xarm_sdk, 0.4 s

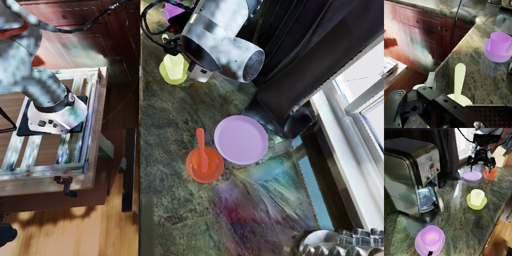R 456 97 214, -47 80 -38, 86 51 1, 88. Camera 463 -475 676, 3 45 -89, 100 -7 0
arm.set_servo_cartesian([456.0, 96.8, 214.1, 178.2, -67.4, 122.3])
arm.set_gripper_position(849)

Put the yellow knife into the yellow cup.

arm.set_servo_cartesian([451.3, 93.6, 220.7, 181.2, -68.2, 118.6])
arm.set_gripper_position(850)
